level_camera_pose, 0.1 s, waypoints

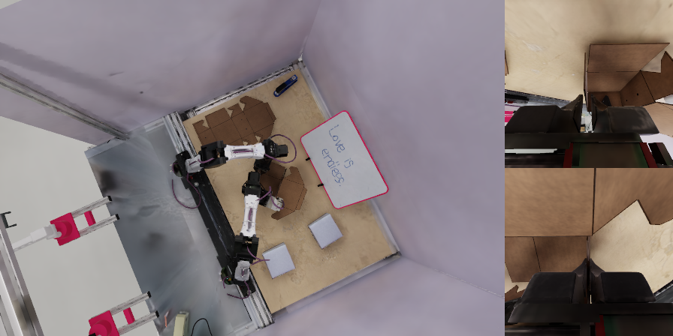R 62 1451 -23, 52 82 -21, -37 0 -93, 3. L 38 1425 112, -8 97 -23, 93 -2 -37, 18. Camera 1490, 0 100 9, 100 0 0
R515863244552582479463500407003 L510856278492597477593498463018

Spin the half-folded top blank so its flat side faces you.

R515863244553582479463500407000 L511849281494597476593497464019
